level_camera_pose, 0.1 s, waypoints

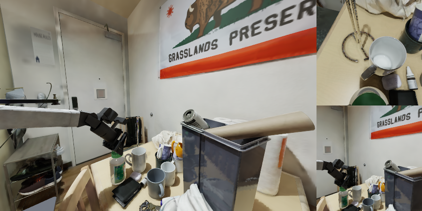R -218 313 497, 36 75 56, 84 0 -54, 55. Camera 474, 0 12 99, 100 0 0
R445578374536575556584500446055

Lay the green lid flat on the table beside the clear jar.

R445573374536574556584500446015
